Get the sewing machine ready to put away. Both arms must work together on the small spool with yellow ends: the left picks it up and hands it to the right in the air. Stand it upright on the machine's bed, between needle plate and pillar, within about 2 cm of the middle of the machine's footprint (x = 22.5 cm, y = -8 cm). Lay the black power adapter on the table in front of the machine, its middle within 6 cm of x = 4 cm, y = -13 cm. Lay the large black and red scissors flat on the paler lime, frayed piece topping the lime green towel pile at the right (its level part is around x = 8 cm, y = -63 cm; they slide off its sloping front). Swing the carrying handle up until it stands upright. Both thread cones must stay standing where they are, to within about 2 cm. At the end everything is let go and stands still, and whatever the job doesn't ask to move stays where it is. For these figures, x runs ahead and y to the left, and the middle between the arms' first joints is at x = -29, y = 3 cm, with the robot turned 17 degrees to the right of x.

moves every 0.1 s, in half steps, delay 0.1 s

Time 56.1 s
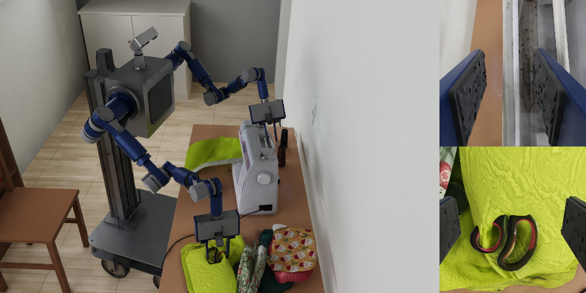C534 R499794507502600494402500479066e450739559 L562759639519583448402518493030e503737715

L500506500
hold
hold
hold
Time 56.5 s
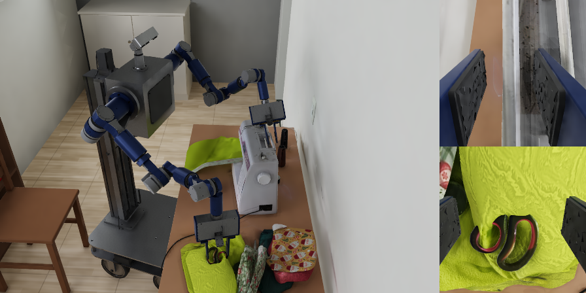C534 R499794507502600494402500479066e450739559 L562760640519583448402518493029e503738715

hold
L498500499500498500495
L497500500499496502495
L499500502499498502492
L500500500500500500492
L500500500500500500492
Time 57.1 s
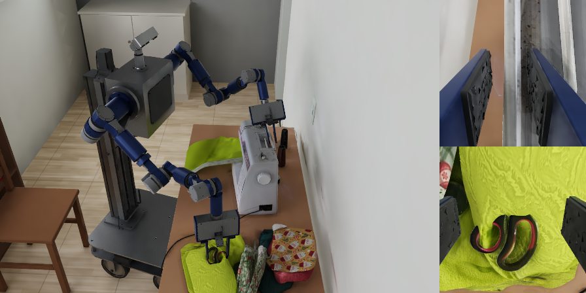C534 R499794507502600494402500479066e450739559 L562760640519583448402518492018e502738715

L498500499500498500492
L500500500500498500492
L500500500500500500494
L500500500500500500495
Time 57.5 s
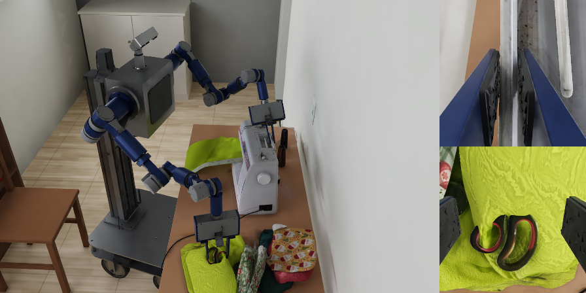C534 R499794507502600494402500479066e450739559 L561760640519584449402518493010e502738715

L500500500500500500495
L500500500500500500495
L500498500500498500506
L500484500502498484500
